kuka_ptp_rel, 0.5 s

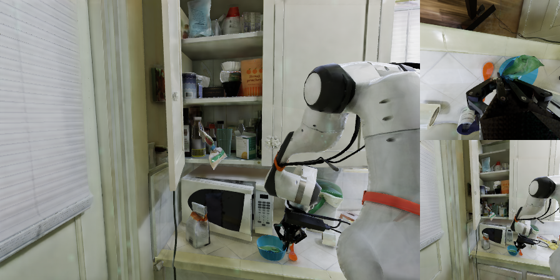R joints -31 15 1 -140 30 155 -18, 427 -230 39, 12 16 -98, 62 76 20, 4. Camera -71 434 560, 85 -52 -10, -53 -85 -1

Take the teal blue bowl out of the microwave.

PTP_REL {A1 -0.21, A2 0.01, A3 0.23, A4 -0.01, A5 0.13, A6 0.15, A7 -0.25}
GRIP(31.5)
